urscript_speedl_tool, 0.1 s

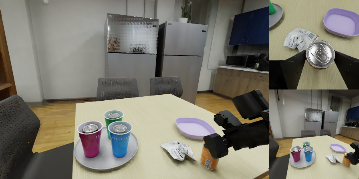R 287 300 398, -28 71 65, 91 -1 41, 54. Camera 393, 1 26 96, 100 -3 0

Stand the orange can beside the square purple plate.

speedl(in_tool([-0.004, -0.001, 0.001, -0.02, 0.00, 0.02]), a=5)
rq_move(113)
